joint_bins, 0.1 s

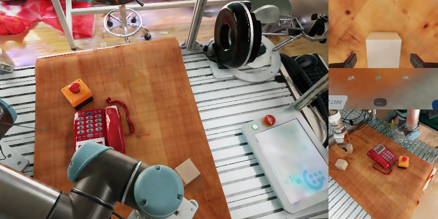R joints -36 -78 98 -110 -90 13, 515 -229 74, 0 0 -100, -74 -67 0, 91. Camera 479 -278 817, 17 42 -89, 97 -23 8

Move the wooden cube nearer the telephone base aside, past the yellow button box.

128 129 130 125 128 128 217
